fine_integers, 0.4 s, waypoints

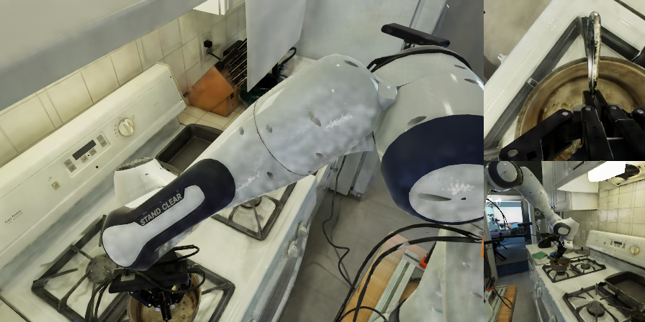R 429 314 73, -36 28 -89, 67 74 -4, 7. Camera 158 390 781, 45 -54 -71, -76 -64 1
42853,31355,7335,-9824,-24958,-1795,693

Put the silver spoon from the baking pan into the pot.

43355,31969,6705,-9842,-25034,-2313,2565
